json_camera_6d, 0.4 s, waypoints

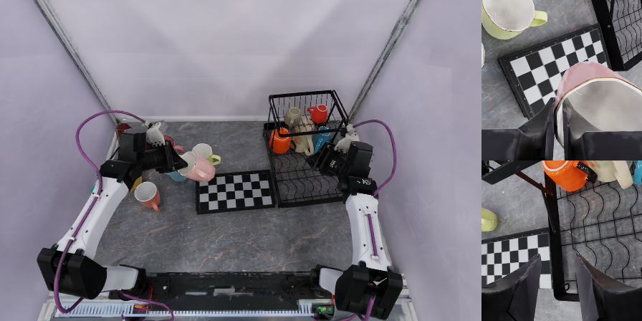R 252 -2 876, -28 -43 86, 88 23 41, 37. L -195 9 860, 57 -19 80, 81 -7 -59, 7. Camera 981, 0 -53 -85
{"right": {"position": [0.252, -0.002, 0.876], "rotation": [0.375, -0.871, -0.319, 0.883, 0.231, 0.408], "gripper": 0.037}, "left": {"position": [-0.195, 0.009, 0.860], "rotation": [-0.170, -0.979, -0.112, 0.807, -0.073, -0.586], "gripper": 0.007}}

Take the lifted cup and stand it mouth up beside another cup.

{"right": {"position": [0.289, -0.024, 0.919], "rotation": [0.175, -0.802, -0.571, 0.929, -0.057, 0.365], "gripper": 0.036}, "left": {"position": [-0.229, 0.027, 0.855], "rotation": [0.079, -0.996, -0.051, 0.859, 0.094, -0.504], "gripper": 0.000}}
